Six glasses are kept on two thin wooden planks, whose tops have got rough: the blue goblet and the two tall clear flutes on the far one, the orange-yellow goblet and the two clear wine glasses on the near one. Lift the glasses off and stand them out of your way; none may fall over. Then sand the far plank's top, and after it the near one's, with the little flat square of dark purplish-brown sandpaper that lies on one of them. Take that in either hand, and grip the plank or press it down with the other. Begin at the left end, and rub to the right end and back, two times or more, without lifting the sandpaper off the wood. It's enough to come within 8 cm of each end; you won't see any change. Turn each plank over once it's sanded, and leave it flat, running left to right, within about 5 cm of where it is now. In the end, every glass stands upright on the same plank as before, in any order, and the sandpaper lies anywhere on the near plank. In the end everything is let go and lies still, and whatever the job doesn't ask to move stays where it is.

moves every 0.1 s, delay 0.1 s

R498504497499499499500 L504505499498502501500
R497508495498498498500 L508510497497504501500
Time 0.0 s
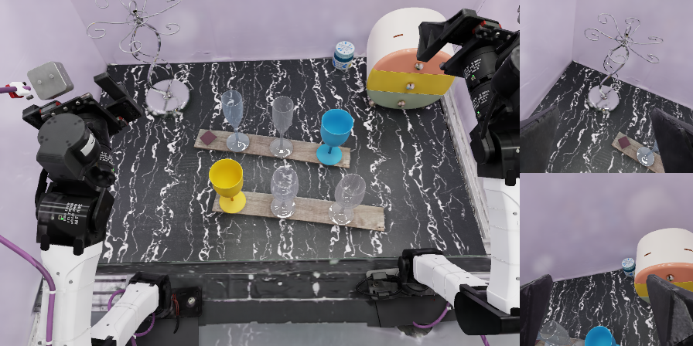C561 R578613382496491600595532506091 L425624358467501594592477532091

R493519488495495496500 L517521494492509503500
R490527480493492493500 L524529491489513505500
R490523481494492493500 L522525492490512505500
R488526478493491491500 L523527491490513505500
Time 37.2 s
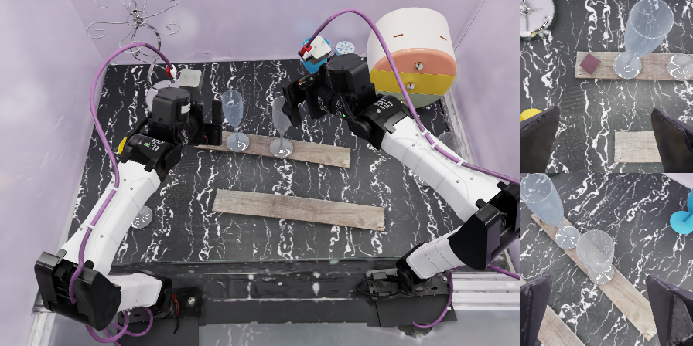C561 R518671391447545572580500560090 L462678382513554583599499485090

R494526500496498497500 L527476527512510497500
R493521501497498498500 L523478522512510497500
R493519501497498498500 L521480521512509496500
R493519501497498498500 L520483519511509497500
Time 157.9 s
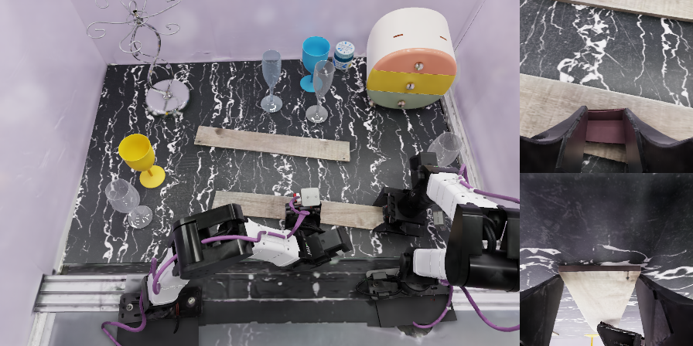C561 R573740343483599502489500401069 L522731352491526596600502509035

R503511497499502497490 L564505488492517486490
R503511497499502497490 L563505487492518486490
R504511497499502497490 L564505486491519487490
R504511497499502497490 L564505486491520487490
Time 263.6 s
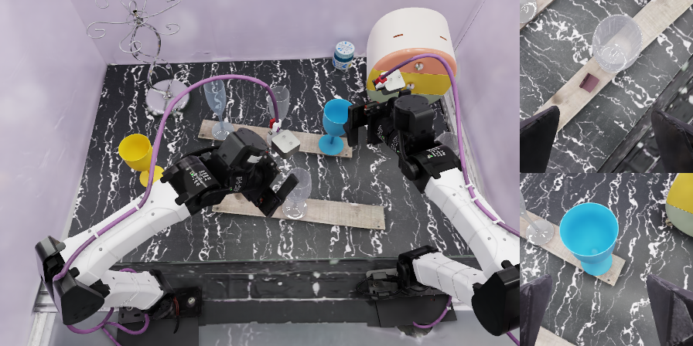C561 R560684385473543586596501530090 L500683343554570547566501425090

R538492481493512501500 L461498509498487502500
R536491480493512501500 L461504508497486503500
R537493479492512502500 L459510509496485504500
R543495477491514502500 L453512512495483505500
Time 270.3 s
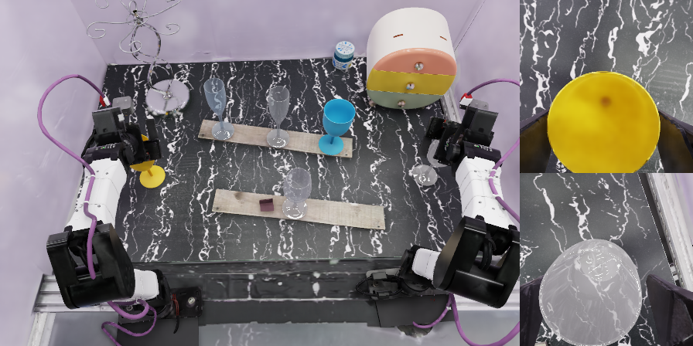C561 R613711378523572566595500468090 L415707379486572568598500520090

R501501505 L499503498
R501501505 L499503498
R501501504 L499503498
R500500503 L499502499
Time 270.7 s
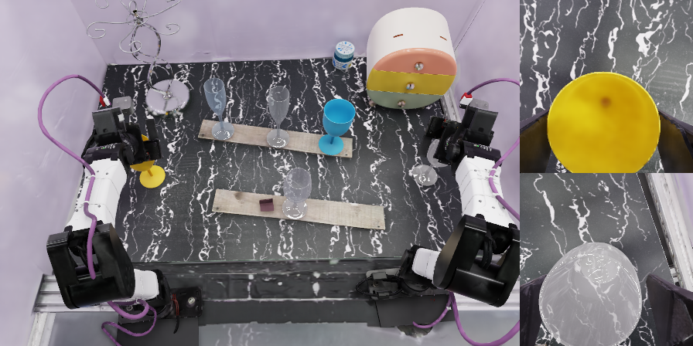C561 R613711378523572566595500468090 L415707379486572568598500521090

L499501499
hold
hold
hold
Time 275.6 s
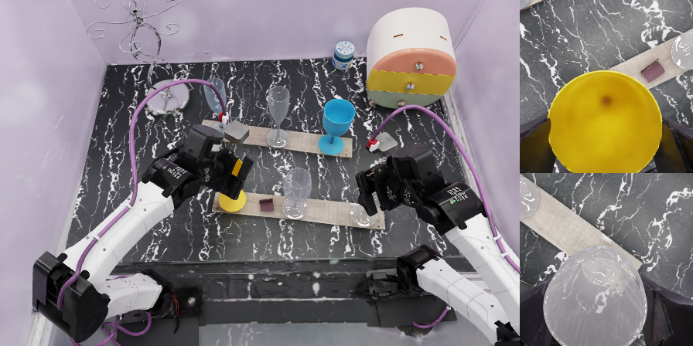C561 R561703347467574559587501549068 L478699357535573558585501447079

R497502505504500502490 L507503502
R497502505504500501490 L506503502
R497498505504500502490 L506500502
R497496505504500502490 L506496503502500498490
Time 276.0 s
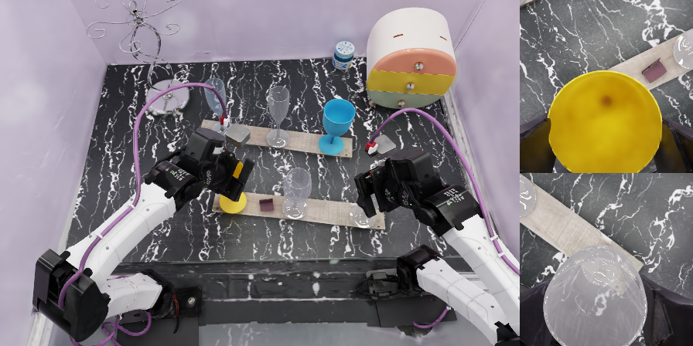C561 R561706347467574558587500549068 L478702357535574558585501447079

R498494504504500502490 L506494503502500497490
R498494504504500502490 L506494502502500498490
R498494504504500502490 L506494502502500498490
R498494504504500502490 L506494502502500498490
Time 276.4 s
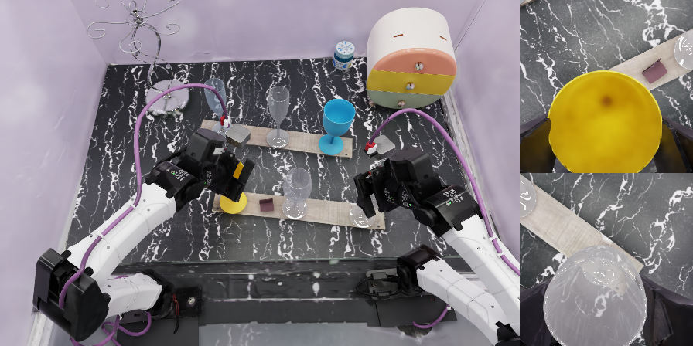C561 R561706347467573559587500549068 L478702357535574558585501447079

R498495503503500501490 L505494502
R499497503 L503495502
R499499501 L502495502
L501496501
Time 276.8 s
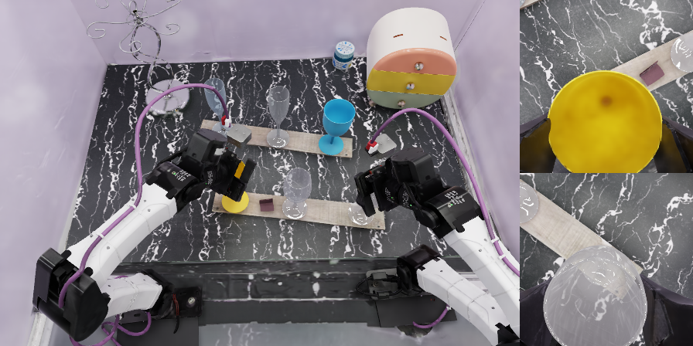C561 R561704348466571561587500549068 L479702357536573558585501447079

L501496501
L501496501
L500496501
L501496501
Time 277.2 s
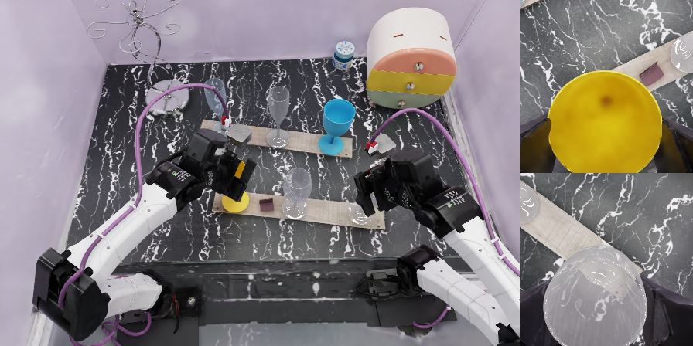C561 R560704348466571561587500549068 L479701357536573559585501447079

L501496501
L500497501
L500497501
L500497501
L500497501
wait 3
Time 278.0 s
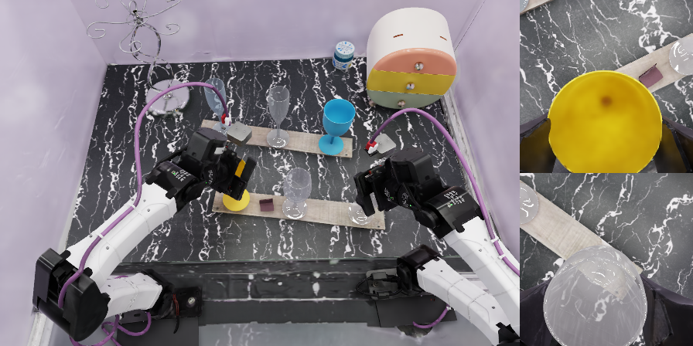C561 R560704348466571561587500549068 L480700357537572559585501447079

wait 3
R500503500 L500505499
R500506500 L500508499
R500510500 L499512498
R500513500 L499517498
R500512501 L498521497
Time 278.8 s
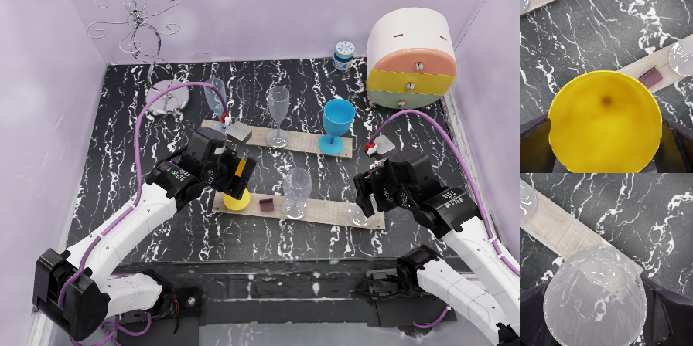C561 R561707347467573560587500549068 L480700358537571560585501447079

R499510502 L497523496
R499505502 L498517497
R500505501 L499513497
R501505499 L499510497
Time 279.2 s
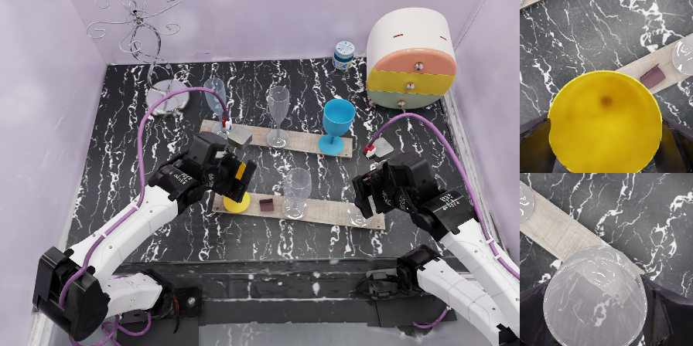C561 R560708348466571561587500549068 L480704358537571560585501447079

R501505499 L498510497
R501505499499500500523 L497511496499500501514
R501505499499500500523 L497511496498500501513
R501505498499500500521 L497510496498500501511
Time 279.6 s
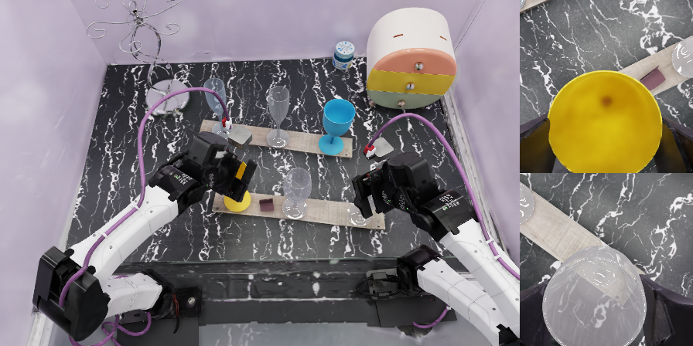C561 R560709348466571562587500549089 L480705358537571560585501447090

R501503498 L498506497
R501501498 L499504498
L499502498
hold
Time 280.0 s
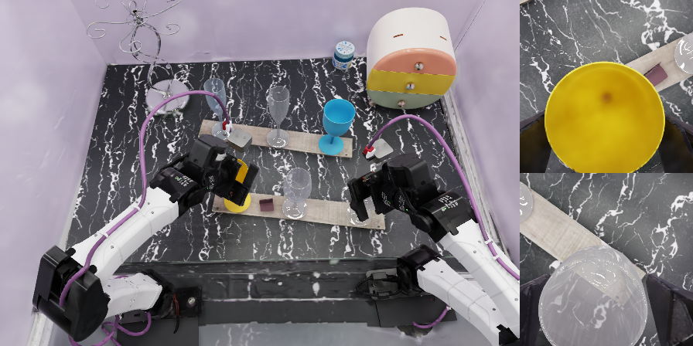C561 R560709348466571562587500549090 L479706357536572559585501447090

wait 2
R502497497 L498496496
R503493494 L497492494
R507481487 L492479487
R510469481 L487468480
R514452474 L481452472
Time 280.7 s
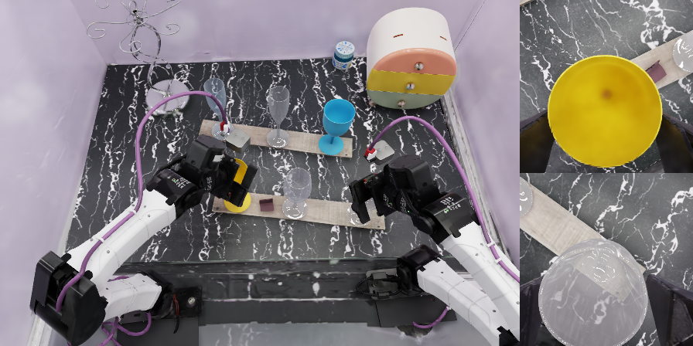C561 R562707345466571561587500549090 L478703354537572559585501447090

R517443468 L478438468
R521441471499502499500 L468436469499496500500
R523442476497503498500 L459442471498492502500
R520455495497505497500 L452462481496488503500
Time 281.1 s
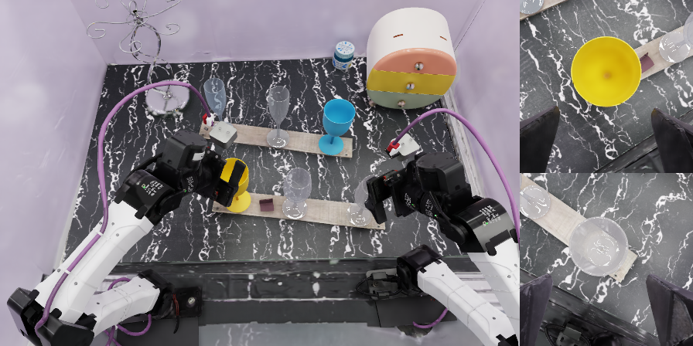C561 R567686339465565567589500546090 L472682348538566565586501448090

R515468512496505497500 L450476491495484503500
R509479523496504498500 L452486498495483503500
R506479530499504499500 L455486501497484502500
R504472534502504500500 L458481504499485501500
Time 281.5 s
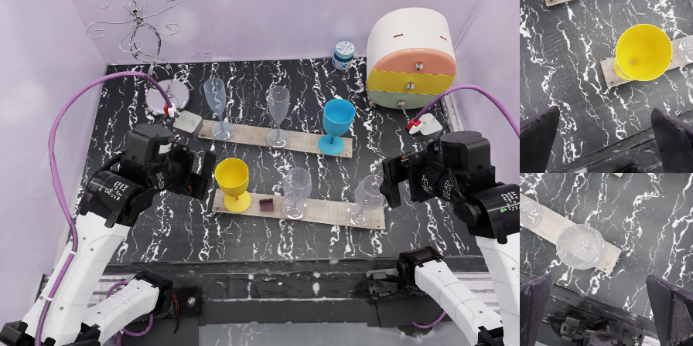C561 R571678344473568567593501537090 L459675347526567569593501463090

R503469535505504501500 L462479505501486500500
R502472529506503501500 L474482502501491500500
R502476525507503501500 L480485502500494500500
R502479521506502500500 L482487501499495500500
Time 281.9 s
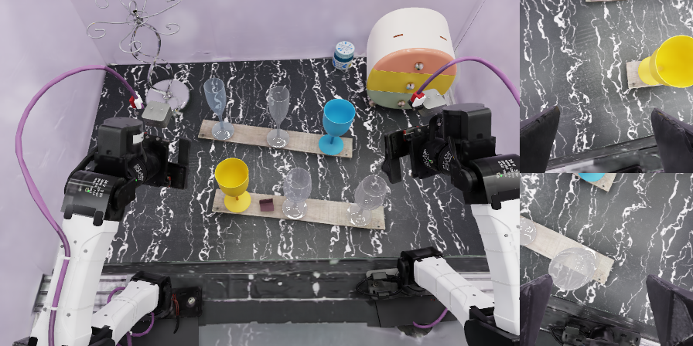C561 R572674354476570567595501532090 L447671349515566574598501480090

R502478519506503500500 L481487502500494500500
R503477520506503500500 L484488503500495500500
R503481518506503500500 L488490502500496500500
R503483515505503501500 L490491502
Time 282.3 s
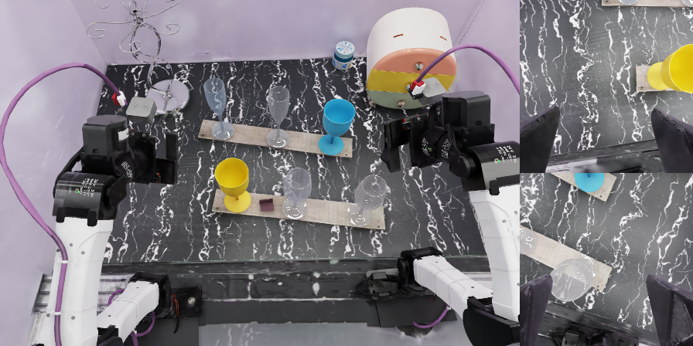C561 R572671358477569569595501531090 L441667350509564576599501487090

R503485511505503501500 L493491501
R503484511505503501500 L494492501499499500500
R502484512505503501500 L494493501499498500500
R502484513505503501500 L492492502
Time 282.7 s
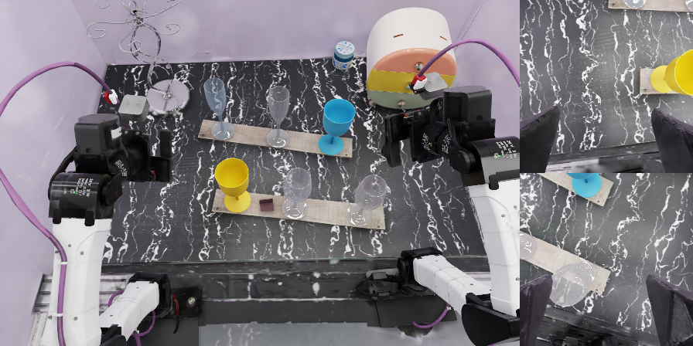C561 R572669359478568570596501530090 L439666350508564577599501490090

R503484513505503500500 L492492502499497500500
R503486511504503500500 L494493501
R503487509504503500500 L497495501
R503488507504503500500 L498496500
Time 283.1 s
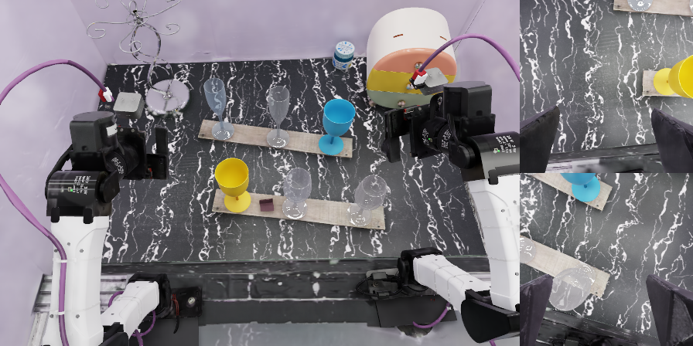C561 R572668361478567570596501529090 L437665350506564577600501492090

R503488506504503500500 L498496500
R503488506504502500500 L498496500
R502489506504502500500 L499496500
R502490505504502500500 L499496500
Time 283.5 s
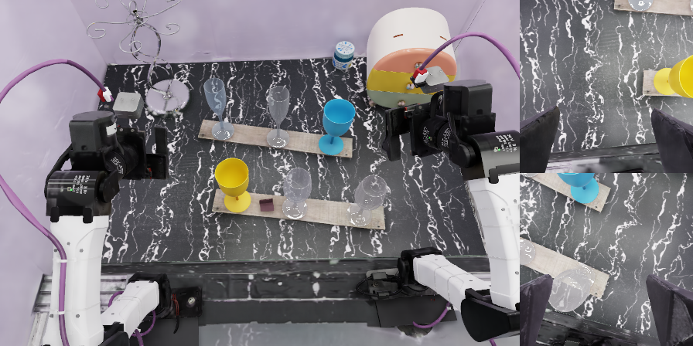C561 R573667362479566572596501528090 L437665350505564577600501493090

R501494504 L500498500
R501497502
hold
hold
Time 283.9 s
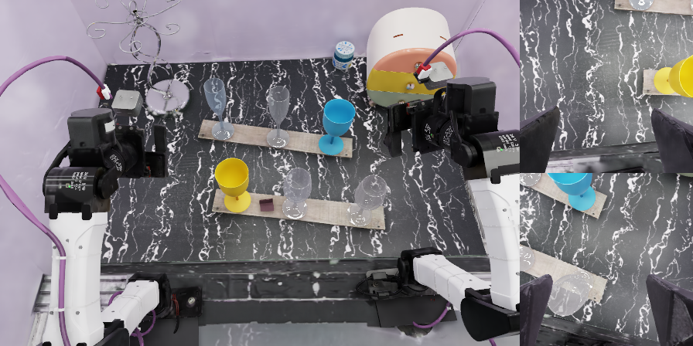C561 R573665363480565574596500526090 L437664350505565576600501492090

hold
hold
hold
hold
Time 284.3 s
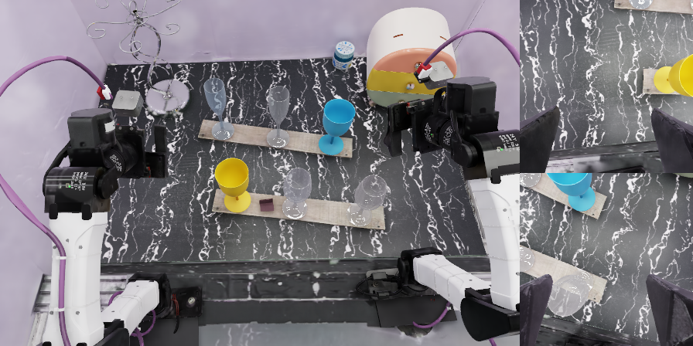C561 R573665363480565574596500526090 L437664350506565576600501492090

hold
hold
hold
hold
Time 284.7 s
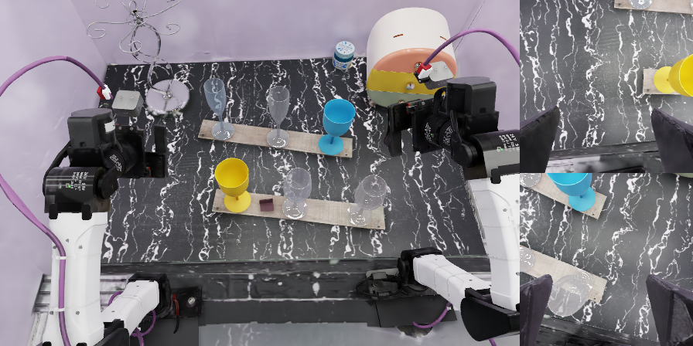C561 R573665363480565574596500526090 L437664350506565576600501492090

hold
hold
hold
hold
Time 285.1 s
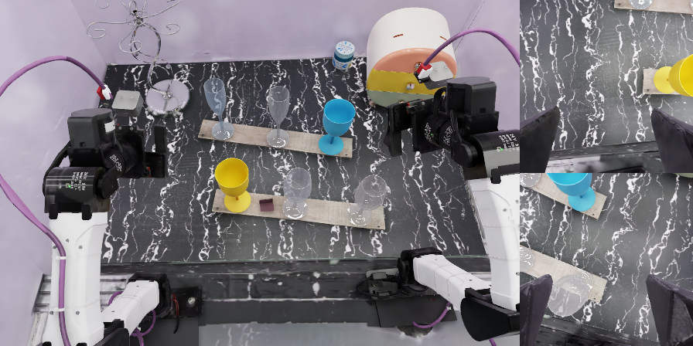C561 R573665363480565574596500526090 L437664350506565576600501492090

done
